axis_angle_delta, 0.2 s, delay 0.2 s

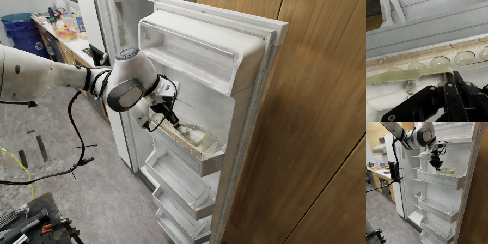R 697 -42 436, 40 -8 -91, 20 98 0, 5. Camera 314 -539 974, 49 58 -64, 76 -65 0

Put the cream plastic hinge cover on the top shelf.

position: -2.8 0.2 4.9; rotation: 0.11 -0.96 0.26 9.5; gripper: 0.0
